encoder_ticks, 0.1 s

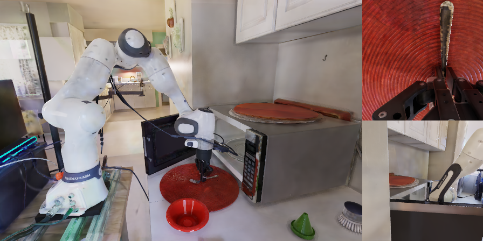R joints 52 36 -35 -131 47 152 143, 490 96 14, -1 0 -100, 29 -96 0, 11. Camera 276 -637 526, 15 95 -27, 99 -16 -2
2636,2458,1650,561,2584,3779,3676,11

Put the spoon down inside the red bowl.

2655,2431,1627,543,2563,3776,3684,0
